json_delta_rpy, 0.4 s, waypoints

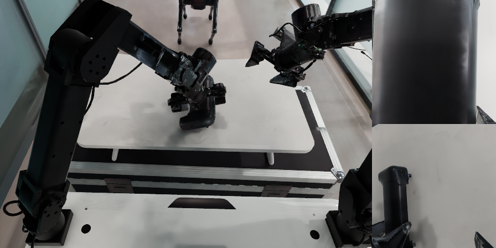R 407 -180 154, 48 40 -78, -10 -86 -50, 86. L 391 -21 39, 44 -27 -85, -2 -96 29, 88. Camera -198 33 619, 66 -1 -75, 1 -100 1

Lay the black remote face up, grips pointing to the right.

{"right": {"position": {"x": -0.2, "y": 0.0, "z": -0.2}, "grip": 1.00}, "left": {"position": {"x": 1.4, "y": -2.2, "z": 0.3}, "rotation": {"roll": -0.5, "pitch": -0.4, "yaw": -0.5}, "grip": 0.53}}
